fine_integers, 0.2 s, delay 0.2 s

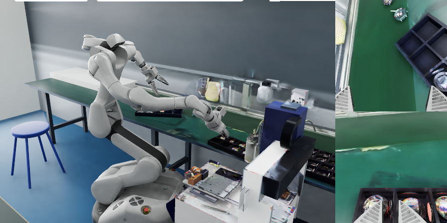R 685 52 58, 29 67 -68, 90 -43 -5, 21. L 115 504 163, 54 28 -79, -31 -81 -50, 119. Camera 921 -1608 806, -32 88 -34, 94 34 0
68539,5153,5822,-21511,-13224,-8950,2106,11488,50360,16300,-25518,6264,-6777,11870

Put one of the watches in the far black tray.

69058,6120,4861,-21502,-13214,-8984,1383,11505,50353,16303,-25515,6260,-6790,11869
